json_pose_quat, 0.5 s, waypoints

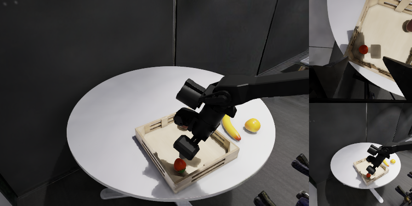R 510 222 126, 28 17 -94, 29 -95 -9, 86. Camera 215 545 600, 68 -46 -57, -58 -81 -4
{"arm": {"position": [0.510, 0.222, 0.126], "rotation": [0.066, -0.976, -0.137, -0.154], "gripper": 0.086}}

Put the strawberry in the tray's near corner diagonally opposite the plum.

{"arm": {"position": [0.507, 0.219, 0.136], "rotation": [0.066, -0.976, -0.138, -0.154]}}
